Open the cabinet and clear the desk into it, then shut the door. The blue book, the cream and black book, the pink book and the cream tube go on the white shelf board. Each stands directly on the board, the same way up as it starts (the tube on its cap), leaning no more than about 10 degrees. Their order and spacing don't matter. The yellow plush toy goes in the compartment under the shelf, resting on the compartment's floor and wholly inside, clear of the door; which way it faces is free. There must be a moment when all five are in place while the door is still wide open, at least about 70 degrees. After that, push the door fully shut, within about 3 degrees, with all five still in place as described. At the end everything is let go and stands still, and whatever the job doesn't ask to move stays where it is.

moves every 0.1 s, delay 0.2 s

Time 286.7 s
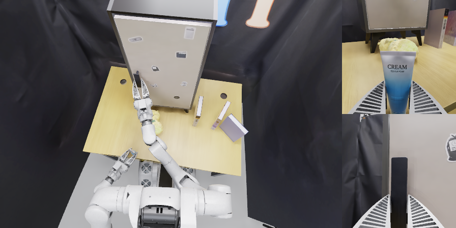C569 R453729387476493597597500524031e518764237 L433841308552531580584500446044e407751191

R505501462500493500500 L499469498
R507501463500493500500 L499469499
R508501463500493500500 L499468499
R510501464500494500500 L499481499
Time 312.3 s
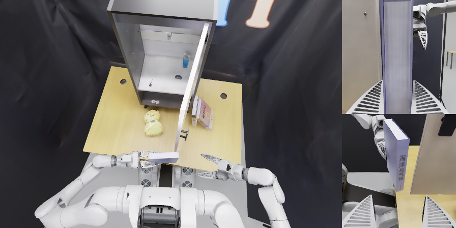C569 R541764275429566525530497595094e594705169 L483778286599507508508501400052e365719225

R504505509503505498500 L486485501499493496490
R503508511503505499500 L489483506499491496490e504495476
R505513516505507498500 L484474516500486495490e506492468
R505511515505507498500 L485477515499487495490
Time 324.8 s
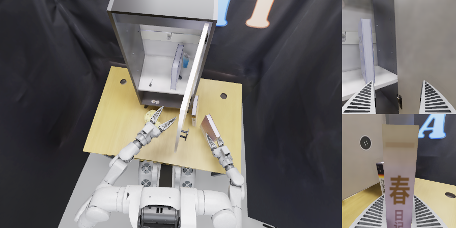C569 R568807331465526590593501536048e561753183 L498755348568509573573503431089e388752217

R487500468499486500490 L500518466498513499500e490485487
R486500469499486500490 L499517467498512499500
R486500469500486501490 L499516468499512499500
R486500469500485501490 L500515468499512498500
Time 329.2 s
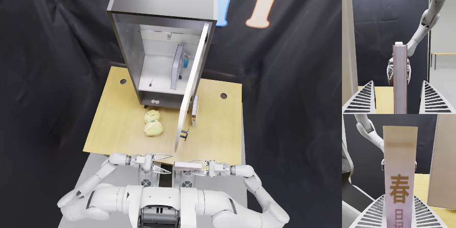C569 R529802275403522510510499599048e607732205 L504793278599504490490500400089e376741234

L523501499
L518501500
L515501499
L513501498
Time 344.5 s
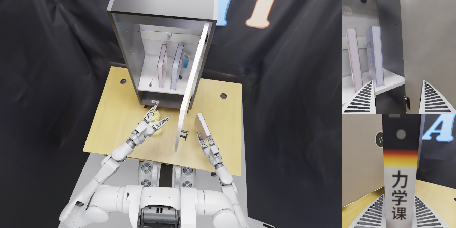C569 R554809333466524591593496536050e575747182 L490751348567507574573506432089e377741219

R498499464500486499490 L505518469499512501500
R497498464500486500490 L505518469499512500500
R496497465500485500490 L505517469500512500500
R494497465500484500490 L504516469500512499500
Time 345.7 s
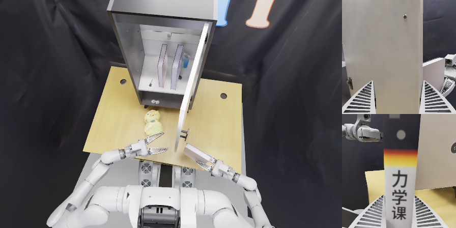C569 R542806290415523548548498587050e593738188 L494773309595510529529504404089e371731217

R483495473500482502490 L502513473500511499500
R484496474500483502490e519495526 L502513473500511499500
R484495475500483502490e520492528 L501513473500511499500
R494497488501489500490 L501512476500511499500
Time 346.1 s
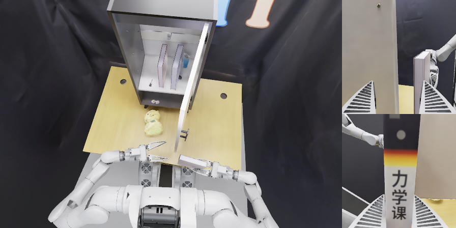C569 R534804278405520523524500597050e597738195 L495780296599510512512502401089e372733221

R500498501501497499490 L501510481500509499500
R500499503e510491508 L501507486500506499500
Re511489510 L500503493500503499500
L500502494501503499500e497497512
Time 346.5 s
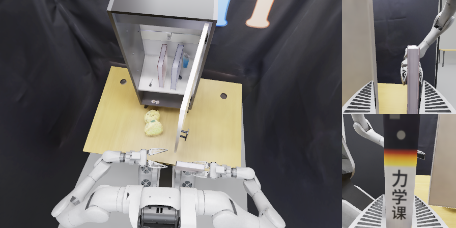C569 R531803274403520512512499599050e602736201 L495786285600509497497500400089e372736226

R502500503 L501502492501504499500e496496514
R501500502 L499503495501503500500
Re509491511 L500502496500502500500
Re510490512 L500501495500502499500
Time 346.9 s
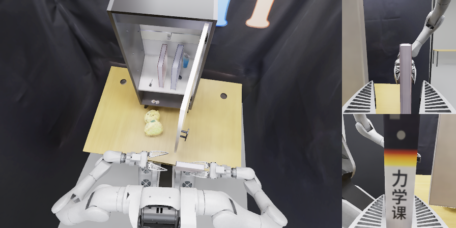C569 R531803273403520511511499599050e605734203 L495788281599509492492500400089e372736229

L500502495501502499500e497496512
L500501497501502499500e496494514
L498500499
L500500499501501500500
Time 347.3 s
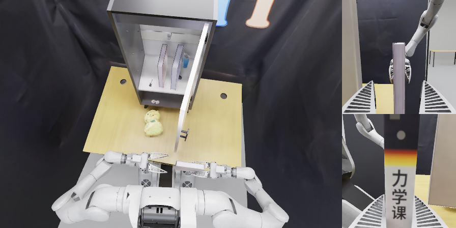C569 R531803274403520512512499599050e607732205 L496789278599508489489500401089e372736231

L500500498
Re504496506 Le498497508
Re504496505 Le498497507
L499499503
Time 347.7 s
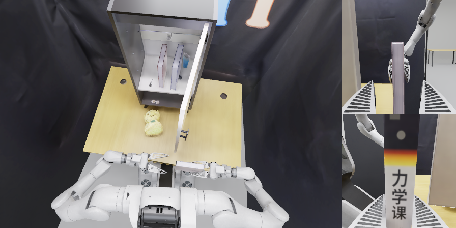C569 R531803273403520512512500599050e607732205 L496789278599508488487500401089e371735233

L500498503
L500498502
L500498501
hold
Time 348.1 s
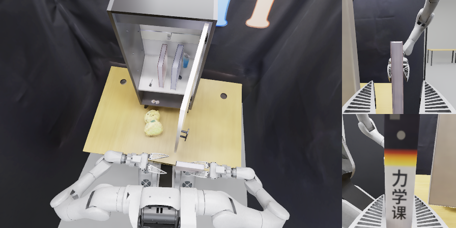C569 R531803273403520512512499599050e608731206 L495790277599509487487500401089e371734235

hold
hold
hold
L514504499
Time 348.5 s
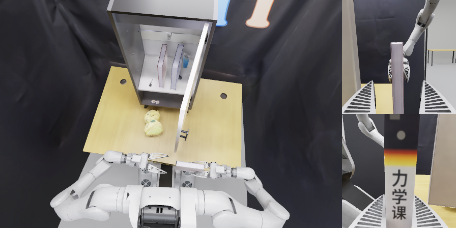C569 R531803273403520512512499599050e608731206 L496789278599508487487501401089e371735235

L527508499
L533509498
L535506499
L533504498
L528502499
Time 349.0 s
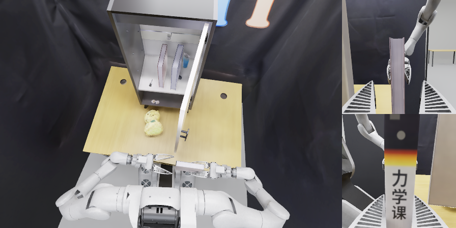C569 R531803273403520512512499599050e608731206 L505792277599508488488500401089e375740235

L522502499
L518502499
L515502498
L513502498
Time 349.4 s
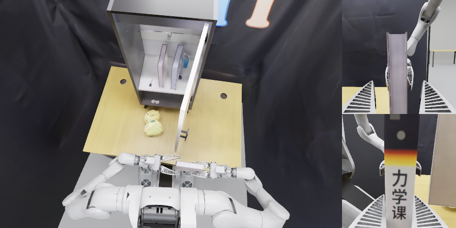C569 R531803273403520512512499599050e608731206 L516793276599507488488500401089e379745235

L510502499
L508502499
L507502498
L507502498
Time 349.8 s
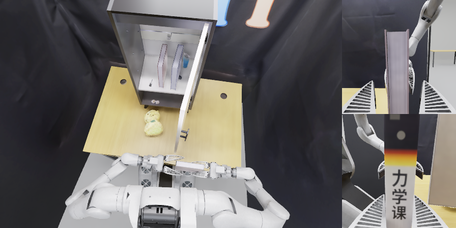C569 R531803273403520512512499599050e608731206 L520793275599507488488500401089e381748235

L507502499
L506502499500501501460
L505502498500501501460
L503502498500501501460
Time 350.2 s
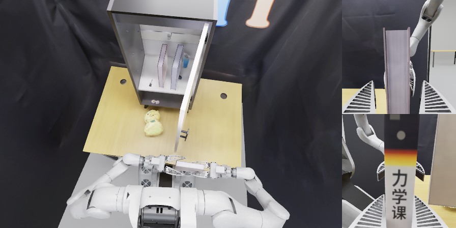C569 R531803273403520512512499599050e608731206 L522793275599507488488500401079e382749235

L502502498500501501460
L502502498500501500460
L502501498501501500460
R499499498 L501501498501500501460
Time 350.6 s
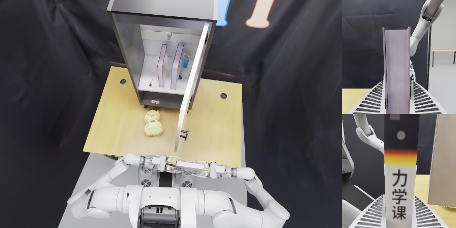C569 R531803274403520512512499599050e608731206 L523793275599508487487500401046e382749235

R499499498 L501501498
R498499499 L501501497
R499500499 L501501497
L501501498
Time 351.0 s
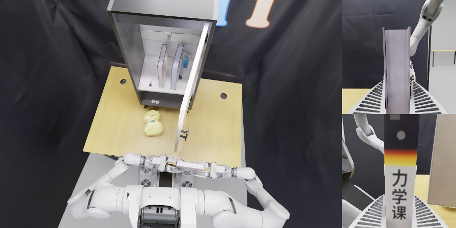C569 R531803274403520512512499599050e608731206 L523793275599508488488500401046e382749235

R499500498 L501502498
R499500498 L501502498
R499500498500500501540 L501502498
R500500499500500501540 L501502497
R506499498500500500536 L493501498
R513499498500500499510 L486498500
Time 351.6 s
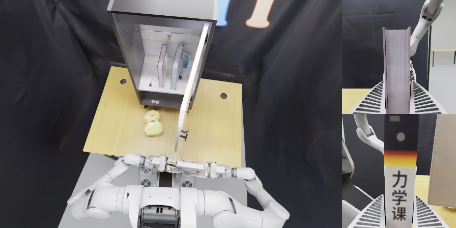C569 R531803274403520512512499599067e608731206 L523794275599508488488500401046e382749235

R519498497 L475497502
R521498497 L466498503
R522498497 L463499503
R522498497 L464498503500498499490
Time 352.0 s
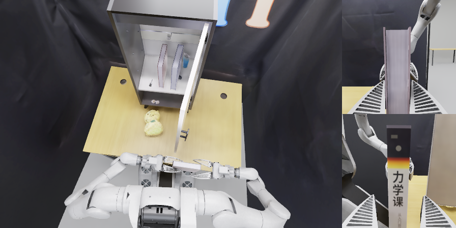C569 R536801273403520512512499599088e609730207 L516794276599509487487501401046e379746235

R522498497 L464497504500495499490
R522498497 L464497504500494499490
R513500498 L464496504500492499490
R505501499 L465495507500489499490
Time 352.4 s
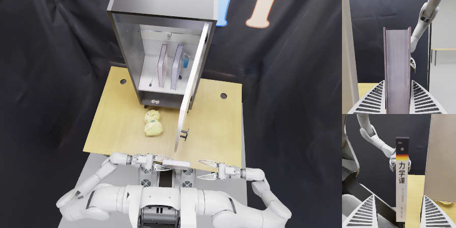C569 R544800272403519512513499599088e609729207 L502793279599508492491501400046e374739233

L466495506500488498490
L466494505500487498490
L466493508501486499490
L469493506500487499490
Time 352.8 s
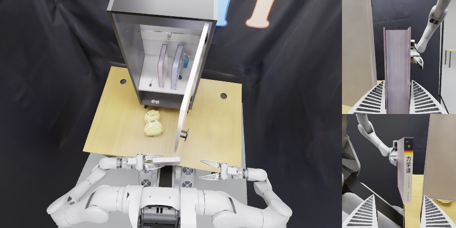C569 R546800272403520512512499599088e610728208 L487791283600507507507503400046e370731227

L472490510500487498490e499487475
L473486515500485498490e501487474
L478486515500486498490
L484482515500487498490
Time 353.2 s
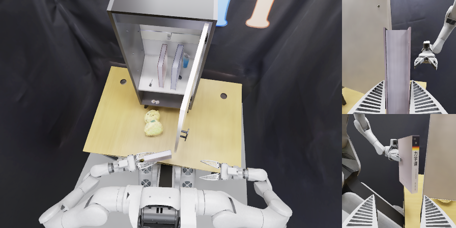C569 R547800272403520512512499599088e610728208 L475788289596506526526504404046e368725219

L484478521500486498490
L487481518500488499490
L489482518499488499490
L490479522499487499490
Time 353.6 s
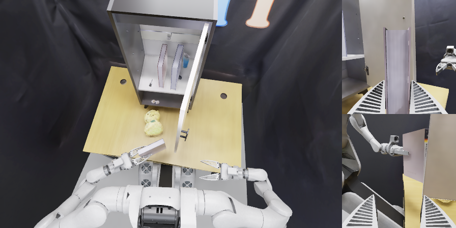C569 R547800272403520512512499599088e610728208 L467781299589504545545504411046e368719211

L492479522499487500490
L494479522499488500490
L495477523499488499490
L495476525499488499490e508495480
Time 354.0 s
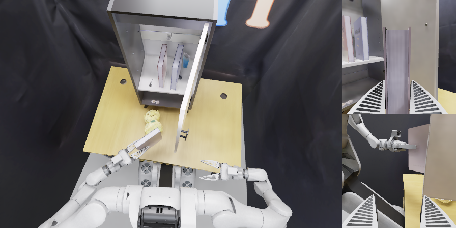C569 R547800272403520512512499599088e610728208 L463773309579504561561503421046e368714204

L498484514500493500490e507498485
L498483516500492500490
L497479523500489500490
L498473526500488500490
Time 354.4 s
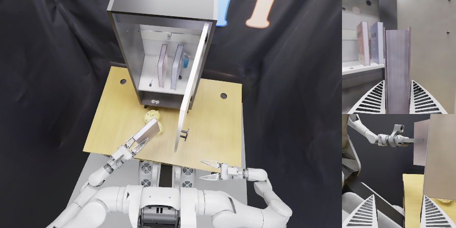C569 R547800272403520512512499599089e610728208 L461765318569505572572502431046e370712198

L499481517500493500490
L500481518500493500490
L498478525500489500490
L499471528501488500490
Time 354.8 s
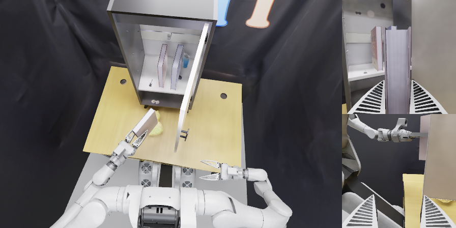C569 R547800272403520512512499599089e610728208 L460758327558506581582501442046e371712196

L501478518501493500490
L501477519501493500490
L499475525500490500490
L500470528501489499490e502528517
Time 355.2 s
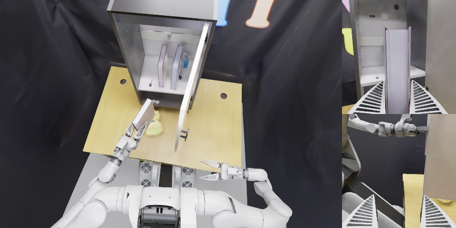C569 R547800272403520512512499599089e610728208 L459750337545506589589501455046e372716197

L502476520501493500490e502523514
L500476521501493500490
L498474526501490500490
L499468530502490500490
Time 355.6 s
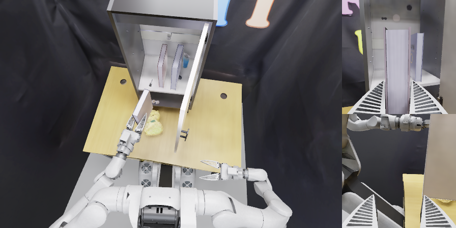C569 R547800272403520512512499599089e610728208 L458743346532508594595500468046e373725203

L501472522503494500490
L501475525503495500490
L500480531501494500490
L499476536502494501490e516533554
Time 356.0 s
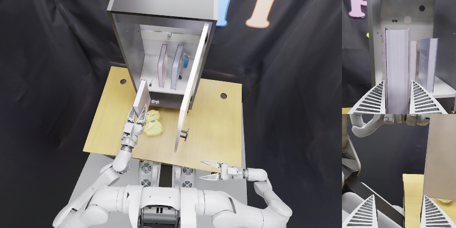C569 R547800272403520512512499599089e610728208 L458737355520509597598500479046e376738217

L499480538503496501490
L500486540503498500490
L500491539
L500494538e519516530
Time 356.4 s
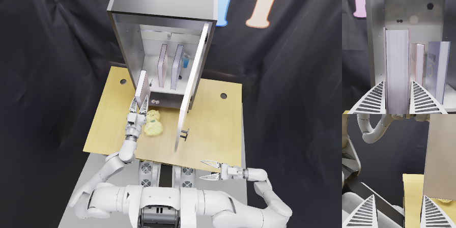C569 R547800272403520512512499599089e610728208 L459732368515509599599500485046e382749236

L501495538e520515528
L500496538
L500495538
L500494538
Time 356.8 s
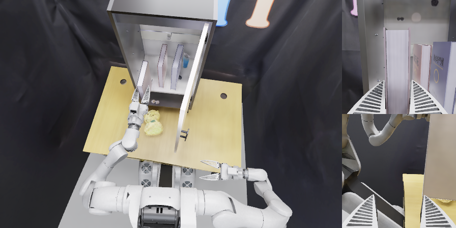C569 R547800272403520512512499599089e610728208 L461733383514509599599500486046e388754248

L500493538
L499493538
L499493539e514500527
L499492538e514500526
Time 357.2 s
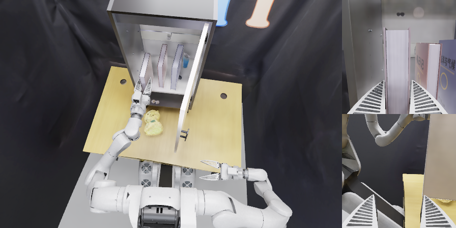C569 R547800272403520512512499599089e610728208 L463734398514509599599500486046e393754259

L500494523
L499494519
L500496521
L499497521
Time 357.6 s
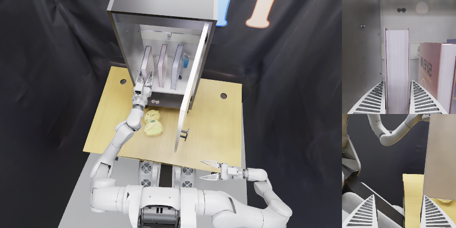C569 R547800272403520512512499599089e610728208 L464734409514509599599500486046e397754267

L499494518
L499494515
L499494510
L498497506
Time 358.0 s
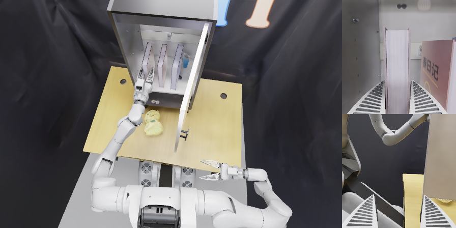C569 R547800272403520512512499599089e610728208 L465736417514509599599500486046e399753272

L498499503
L498500502
L498501501
L498502501
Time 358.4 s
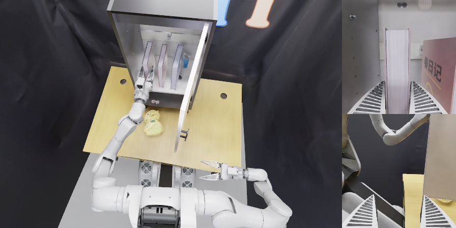C569 R547800272403520512512499599089e610728208 L466736418514508599599500486046e400753273

L498502502
L497501502
L497498501
L498497500
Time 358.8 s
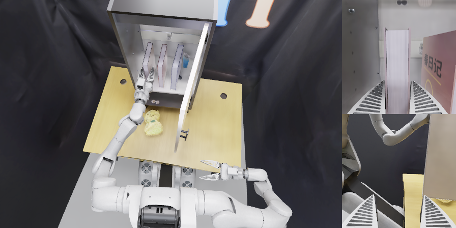C569 R547800272403520512512499599089e610728208 L466738419514508599599500486046e400753272

L498496501
L498496501
L498497501
L498496501
L498497500
L499498500
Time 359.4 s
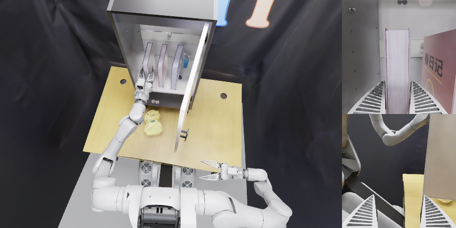C569 R547800272403520512512499599089e610728208 L465739419514508599599500486046e400753272

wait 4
L500499500500500500522
L500499500500500500522
L500500500500500500520
L500502500499500500505
